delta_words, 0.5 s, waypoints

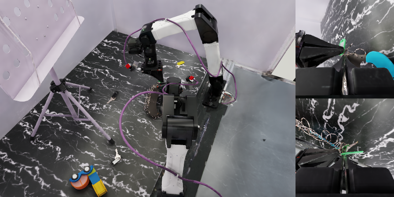R 59 755 710, 11 96 -26, 10 25 96, 2. L 68 761 684, 1 36 93, 41 85 -33, 2. Camera 844, 0 79 62, 100 0 0

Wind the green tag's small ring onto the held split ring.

R right 1 near 8 tipnear 1 ccw 2 close 2 L left 3 up 9 away 3 tipaway 2 ccw 1 close 2
